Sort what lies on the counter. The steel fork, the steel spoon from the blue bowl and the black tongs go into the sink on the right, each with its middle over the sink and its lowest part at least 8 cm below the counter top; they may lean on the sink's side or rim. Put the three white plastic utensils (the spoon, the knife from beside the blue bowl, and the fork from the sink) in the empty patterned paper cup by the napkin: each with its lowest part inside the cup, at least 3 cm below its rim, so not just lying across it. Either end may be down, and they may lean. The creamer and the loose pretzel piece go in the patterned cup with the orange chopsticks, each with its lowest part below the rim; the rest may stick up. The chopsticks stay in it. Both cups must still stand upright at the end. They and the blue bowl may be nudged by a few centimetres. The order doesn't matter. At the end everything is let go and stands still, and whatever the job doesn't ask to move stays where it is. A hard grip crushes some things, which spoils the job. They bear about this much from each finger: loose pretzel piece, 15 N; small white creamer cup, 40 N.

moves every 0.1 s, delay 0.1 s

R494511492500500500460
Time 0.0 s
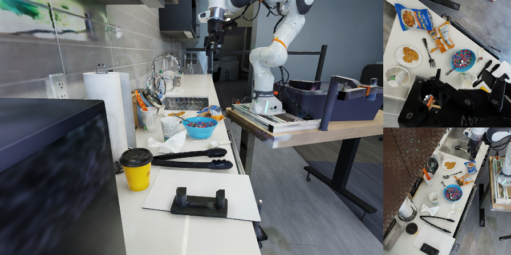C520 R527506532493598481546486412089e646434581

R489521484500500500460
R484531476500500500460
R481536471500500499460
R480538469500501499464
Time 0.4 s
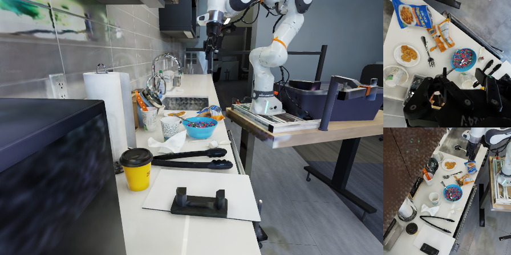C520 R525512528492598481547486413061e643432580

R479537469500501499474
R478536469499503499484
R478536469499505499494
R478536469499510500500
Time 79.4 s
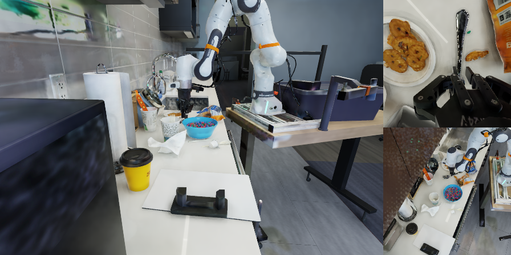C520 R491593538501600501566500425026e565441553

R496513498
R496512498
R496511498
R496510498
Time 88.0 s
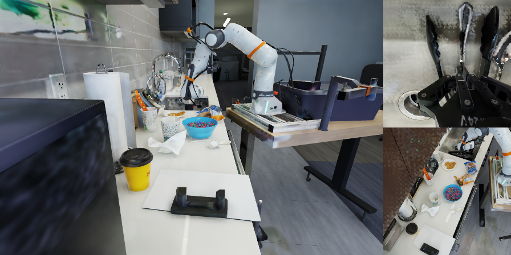C520 R497639644500600500495500400010e542480600

R501498499
R501498499
R501498499
R501498499
R501498499
R501498499
R501498499
R501498499500500500517
R501498499500500500517
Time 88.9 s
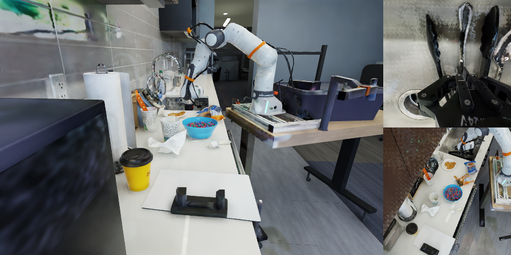C520 R497639644500600500495500400010e542480600

R501498499500500500517
R501498499500500500508
R501498499
R501498499
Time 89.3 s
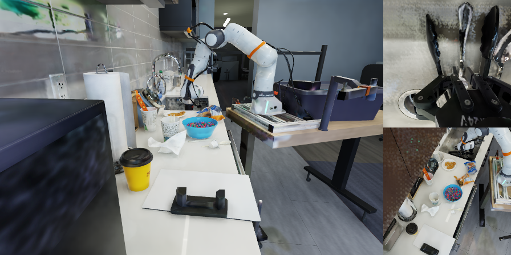C520 R497639644500600500495500400027e542480600

R502498499
R502499499
R502499499
hold
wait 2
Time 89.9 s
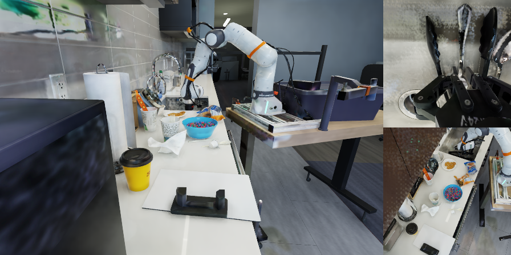C520 R497638644500600500495500400027e542480600

hold
R499497500
R499493500
R500471497
R502451493
R505435485
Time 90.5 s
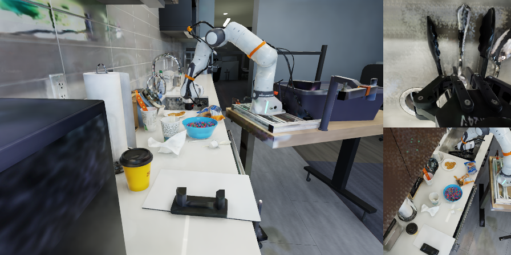C520 R496635644499600500495500400027e543477599

R509426478
R513425469499501497500
R515426463499501497500
R513434453499502496500
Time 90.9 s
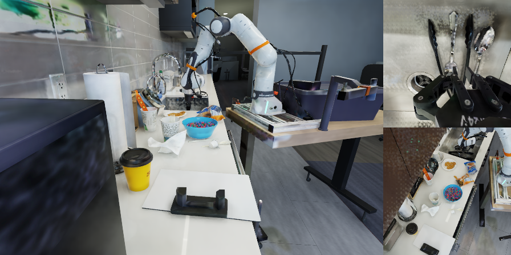C520 R496616639497600501496501400027e549462592

R512442446499502496500
R509455445499501496500
R507465448500501496500
R506472455500502496500
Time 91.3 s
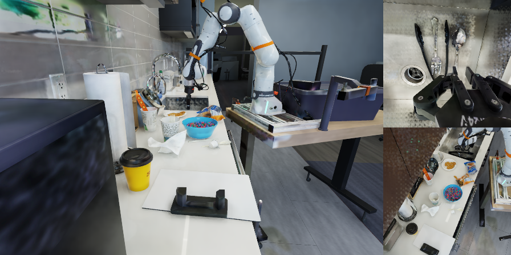C520 R496600624497600500496500400027e557448581

R505477458500502496500
R503479459500502497500
R501479460501502497500
R500480459501503497500
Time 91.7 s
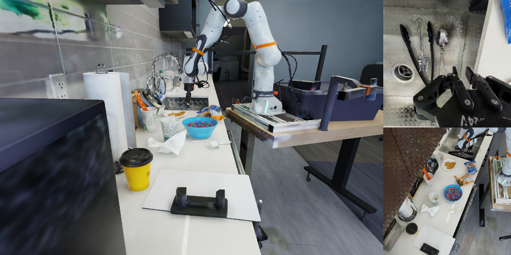C520 R496595611498600499496499400027e562442575

R499481458501504497500
R498482458500506497500
R498483458500507497500
R497484458501507497500
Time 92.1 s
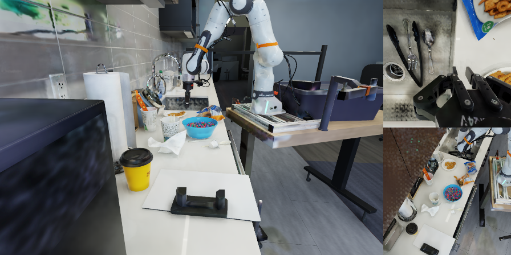C520 R494590595497600499493499400027e566438568

R497485459501507497500
R497486458501507497500
R496487458501508497500
R496487460502508497500
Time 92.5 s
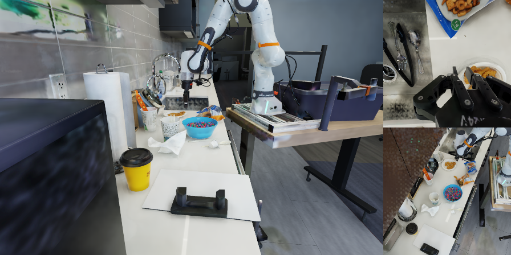C520 R492586581497600498488498401027e569436564

R496487460502509497500
R496488459502509497500
R496488460502509497500
R496488460502509497500
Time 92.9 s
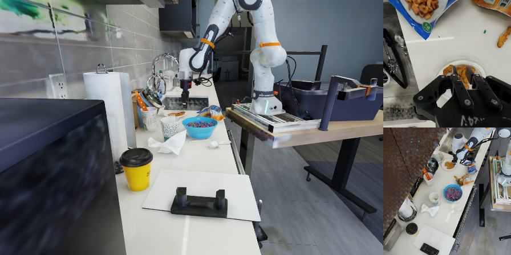C520 R491584566498600498481498402027e572435559

R495488459502509497500
R494487460502509497500
R493487459502509497500
R494488458502509497500
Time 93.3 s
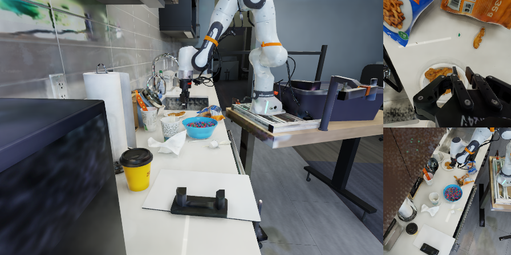C520 R491581552498600498474497403027e574434556

R494488458503509497500
R495489457503510497500
R496489456503510497500
R497489456503510498500
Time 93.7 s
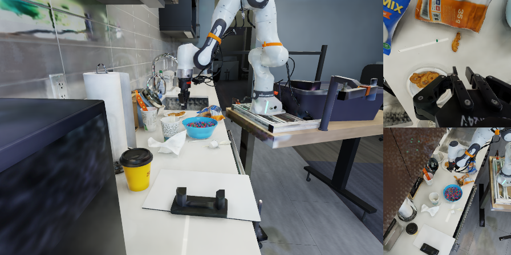C520 R490579538498600497467497406027e576434552

R498489456503509498500
R500489456503509498500
R500489457503510497500
R502489457503510497500
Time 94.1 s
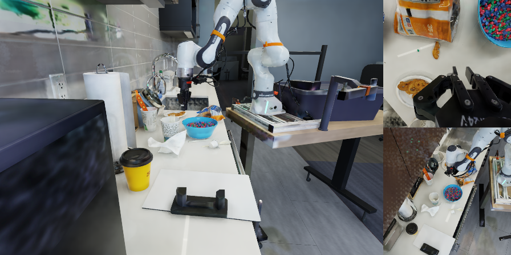C520 R491576524498600497459496409027e577434549

R502489457504510498500
R503490458504510498500
R505491458504510498500
R507492457504510498500
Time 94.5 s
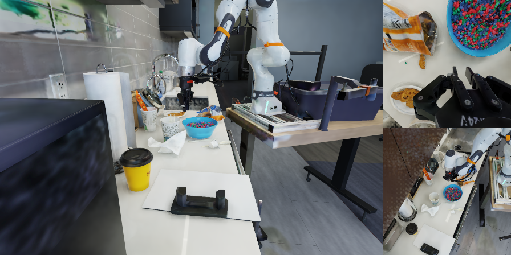C520 R494573509499600496452496412027e579434546

R507492458504510498500
R509493458504509498500
R510493459505509498500
R511494460505509499500
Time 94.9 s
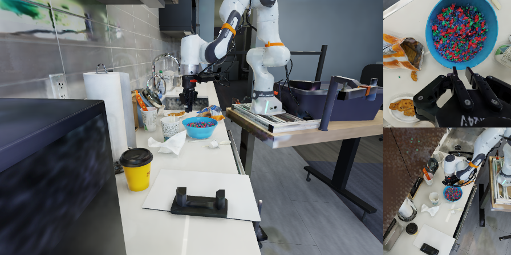C520 R498571496499600496445496416027e581434543

R512495460505510499500
R513496460505510499500
R513496460505510499500
R513498460505509499500
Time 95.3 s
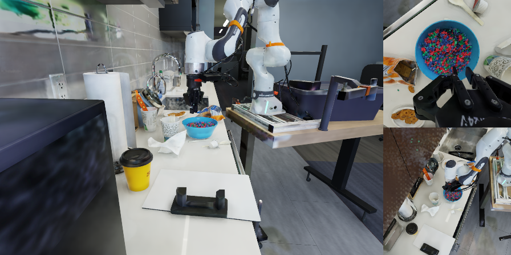C520 R503569484499600495440496420027e583434540

R513499459505509499500
R512501459505509499500
R512504459506509499500
R513506458506509499500
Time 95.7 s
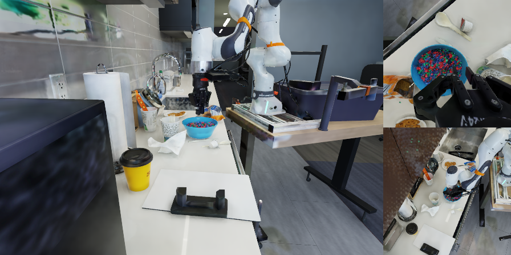C520 R510567472500600495434496425027e585434538

R513507458506509500500
R514514460506508500500
R515520463506508500500
R513523468506508500500
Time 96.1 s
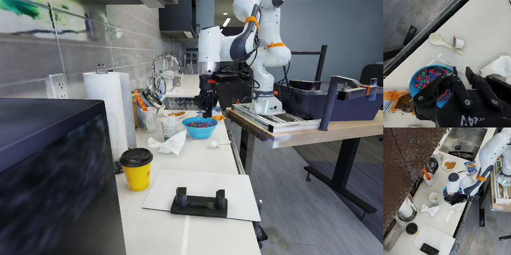C520 R518567458501600495429497430027e586436532

R507521477505506500500
R501523483505506501500
R497524487504505501500
R496524489504505502500
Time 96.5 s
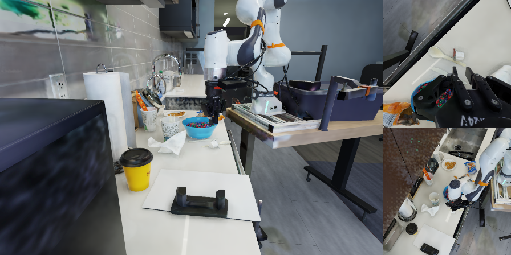C520 R524572452502600497426499433027e586439528

R495523489503504502500
R495521489503504502500
R495519489502504502500
R495517489502504502500
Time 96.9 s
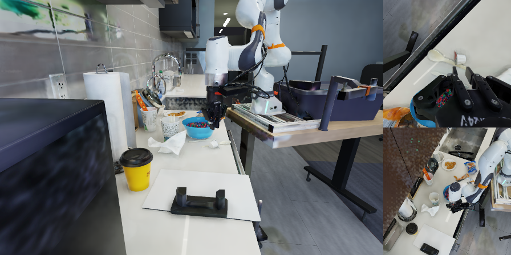C520 R525576451502600498425500434027e585441525

R495516489502503502500
R496516489502503502500
R495515489502503501500
R495512490502503501500
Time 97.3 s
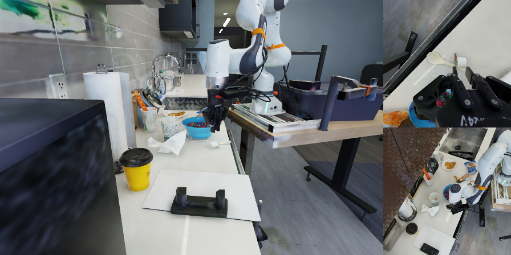C520 R526580450501600498424500435027e584442523

R493510491502503501500
R493508492502503501500
R493507492502503502500
R493507492502503501500
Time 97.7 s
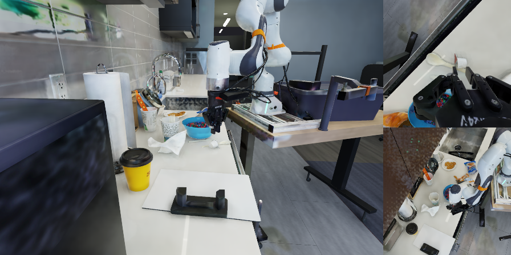C520 R526581449502600498424500435027e584443522

R494507494502502501500
R495506497
R496504500
R497500502
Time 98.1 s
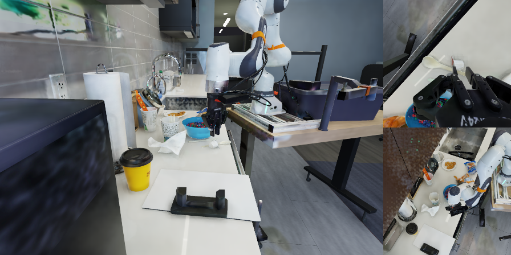C520 R525583447501600499422500437027e583445520

R499498503
R501497503
R502497503
R502497503
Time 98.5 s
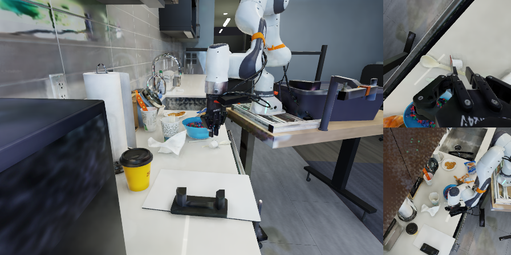C520 R524583447500600500422500437027e583446519

R502497503
R502497502
R502497502
R502497501
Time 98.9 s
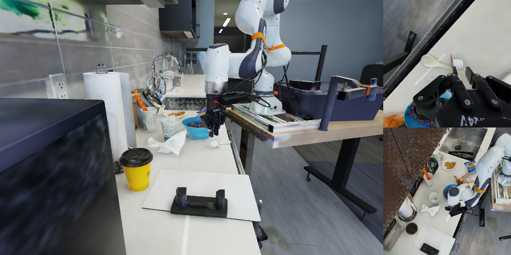C520 R524583447500600500422500437027e583446519

R502497501
R502498501
R501499502
R501500502
R501500502
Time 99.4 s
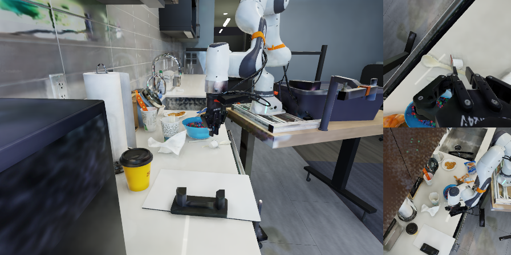C520 R524582447501600500422500437027e583445520

R501501502
hold
hold
hold
hold
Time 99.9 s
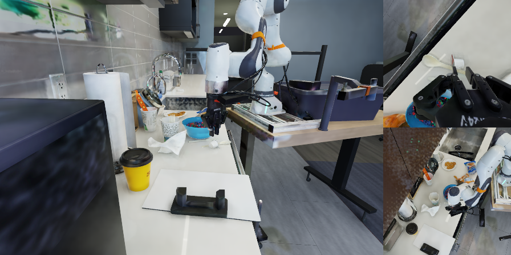C520 R524583448501600500422501437027e583445520

hold
R499509500499497501522
R499517500499495501522
R498519500499494501519
R497522497499495501510
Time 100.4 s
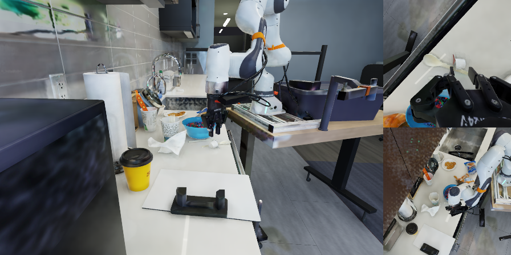C520 R525584449501600501423501436043e583445520

R496523495499497501500
R496523494
R496522493
R496521492
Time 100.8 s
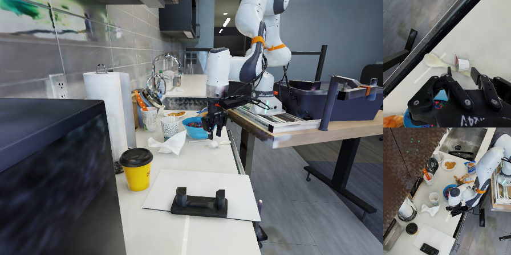C520 R525587450501600501424501435048e582446519

R496517491
R495515491
R495513491
R495513491
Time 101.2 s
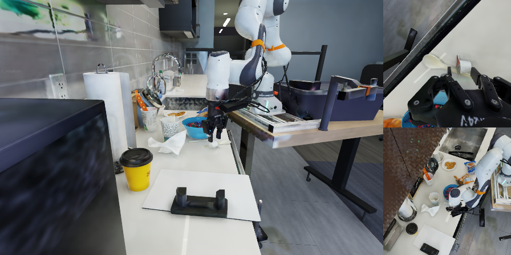C520 R525590450500600502425501434048e582448517

R495513490
R495514490
R495514490
R495513490
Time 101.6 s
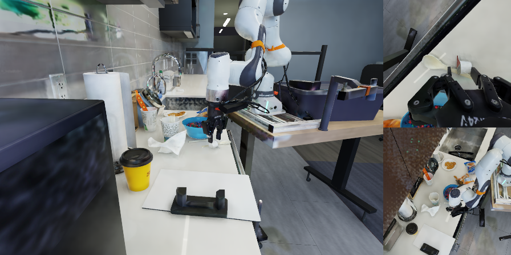C520 R525591450500600502425501434048e581448517

R495512490
R495511490
R495510490
R495509491
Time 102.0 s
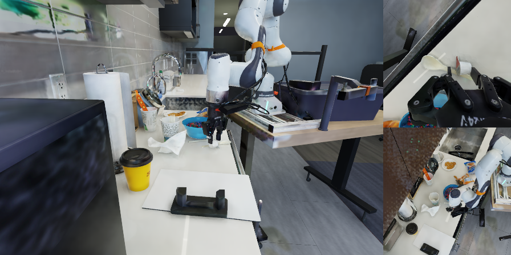C520 R525592450500600501425501434048e581449516

R496507494
R497504496
R499501498
R501499499
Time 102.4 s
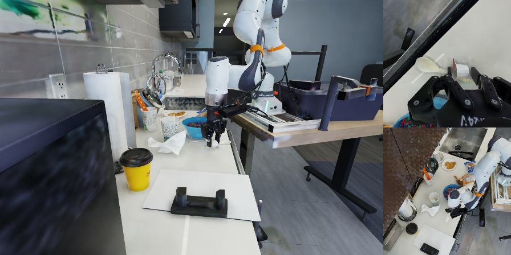C520 R524595448499600500426500433048e580451515

R502498499
R502498500
R502498501
R502498501
